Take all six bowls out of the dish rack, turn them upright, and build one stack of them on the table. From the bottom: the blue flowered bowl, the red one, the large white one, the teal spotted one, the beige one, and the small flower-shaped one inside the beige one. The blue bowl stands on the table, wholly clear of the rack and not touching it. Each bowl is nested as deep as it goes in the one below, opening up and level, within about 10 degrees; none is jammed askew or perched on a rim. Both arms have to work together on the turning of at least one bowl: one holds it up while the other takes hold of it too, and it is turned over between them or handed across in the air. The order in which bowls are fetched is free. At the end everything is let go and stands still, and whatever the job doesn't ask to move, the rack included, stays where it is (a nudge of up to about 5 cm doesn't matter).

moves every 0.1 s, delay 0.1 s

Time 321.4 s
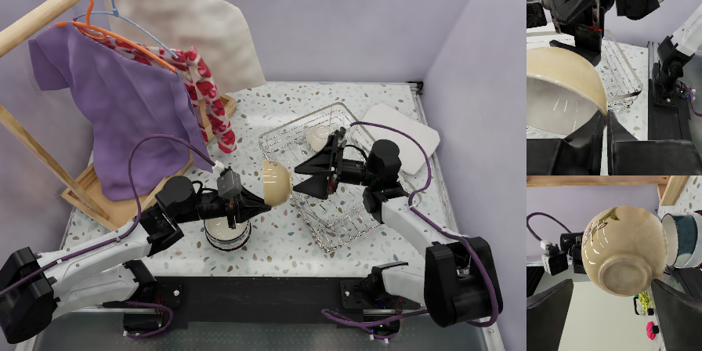C561 R520676347402504520504600500084 L505681329599504517517491402005

R522517523502498482500 L483493495509504523496
R517527527500497476500 L479499495508505526496
R516540528497497473500 L477508493507505530496
R518549527495498470500 L475514491506506532496
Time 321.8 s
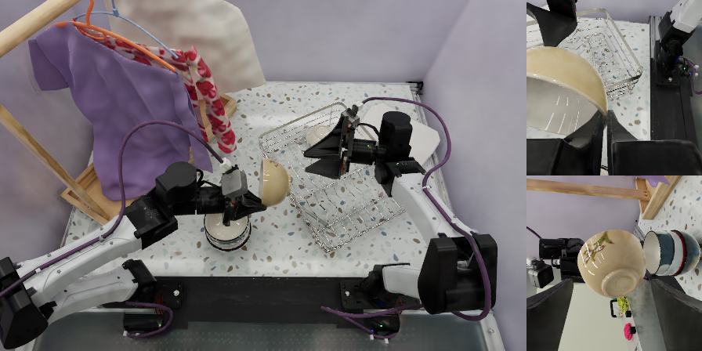C561 R525673357404515522518598513084 L502678328597520513513501401005

R520551526495499468500 L474517490506506533496
R522548524497500468500 L473519492506505534496
R523545523497500468500 L472519490506505535496
R523543524498500468500 L470517490506505535496
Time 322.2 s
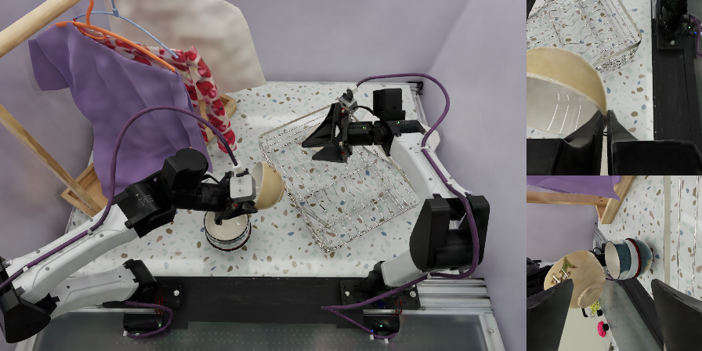C561 R529681369411540522543589516084 L498679326589544508505508400005

R523541525498500468500 L468515491507505534496
R523541525498500468500 L467514492507505534496
R522540525498499468500 L465513492508505534496
R522539526499499468500 L465512493508506534496
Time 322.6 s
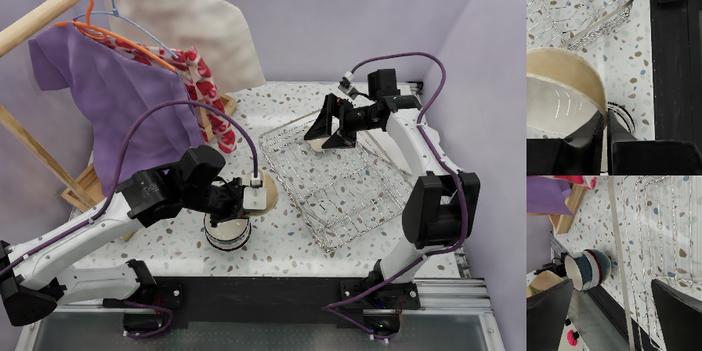C561 R534687381425561526566572521084 L493682323575566506496513401005

R523539526499500468500 L463510493508506534496
R525538526499500468500 L462509494508505535496
R525537526499500468500 L461508494508505535496
R526536528499500467500 L459507494508505535496
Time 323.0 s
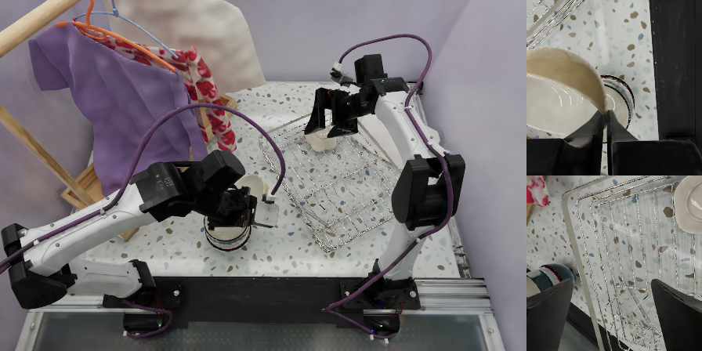C561 R538694392444577530583550525084 L488685321555583506485517403005

R527536526499500467500 L458506495508505535496
R523531515497501475500 L462502497506503528496
R523529511496501477500 L463501498506503526496
R522527509496501478500 L464499499506503524496
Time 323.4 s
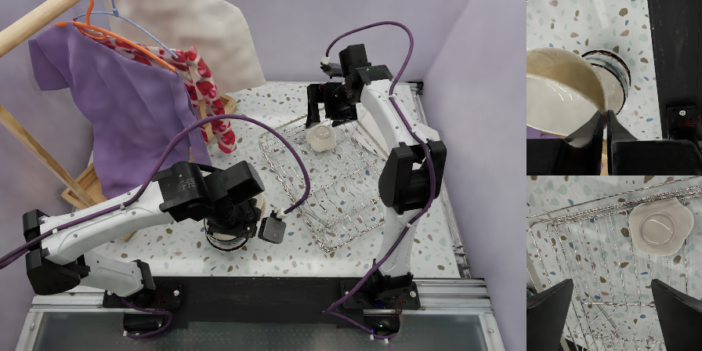C561 R541699402465587535592527528084 L484687319534594507476516404005

R519524512497501479500 L466498498506503523496
R517525509496500481500 L468499498505503521496
R516525504495500483500 L469499499505503520496
R517523502495501485500 L470497500505502518496
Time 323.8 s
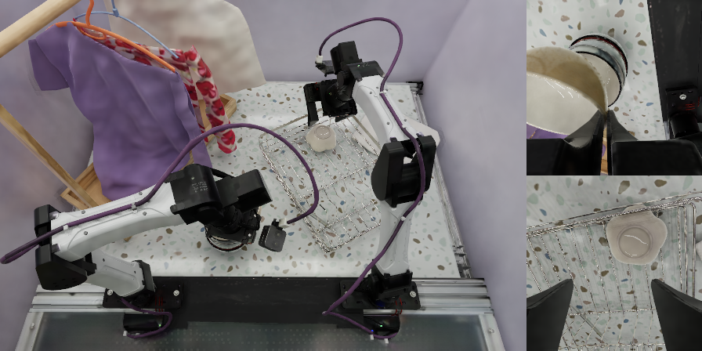C561 R544702408478590538595512528084 L481688318523597509471515406005

R516521500495501487500 L472496501505502517496
R513520499495501489500 L473496501504501515496
R512520499495500490500 L474497502504501514496
R511520498495500491500 L474497502504501513496
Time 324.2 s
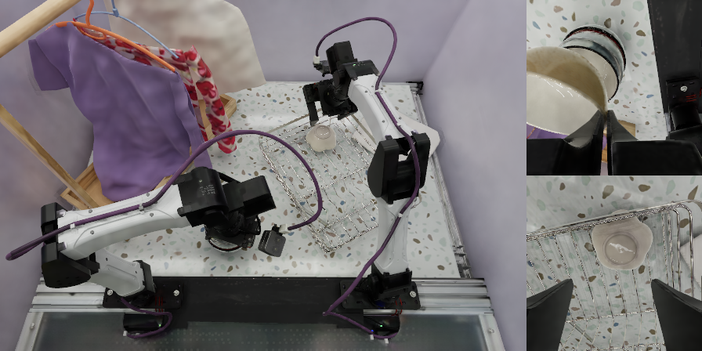C561 R546705411485591539596504528084 L479689317517598510468515406005

R509520497495500492500 L475498502504501513496
R508519496495500493500 L475500501503501512496
R507517496495501495500 L475500501503501512496
R507517495495501495500 L475500501503501512496
